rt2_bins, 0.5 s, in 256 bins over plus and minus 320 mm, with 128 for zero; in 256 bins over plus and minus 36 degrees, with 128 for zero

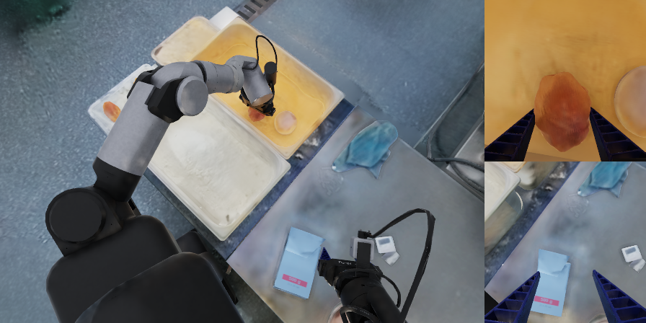R 394 -150 244, 35 42 -84, 77 -64 0, 75. L 517 381 59, 25 12 -96, 42 -91 0, 71. Camera 202 19 958, 16 24 -96, 83 -55 0

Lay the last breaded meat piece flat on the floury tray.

0 128 128 128 128 128 128 70 128 129 140 128 128 128 87
